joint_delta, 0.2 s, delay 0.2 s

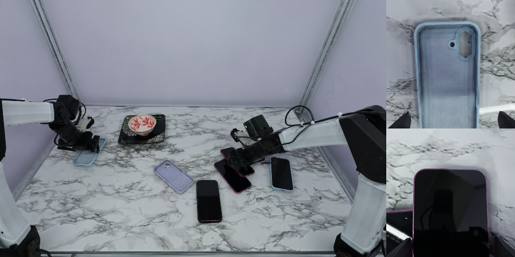R joints 29 106 58 -12 -5 5, 368 -184 21, 42 32 -85, 45 -89 -11, 80. L joints 2 106 71 -38 3 8, 398 401 45, 31 -4 -95, -12 -99 0, 89. Camera -180 -1 645, 76 -1 -65, 0 -100 1

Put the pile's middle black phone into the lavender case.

R501499500499499501481 L507549522545508510501
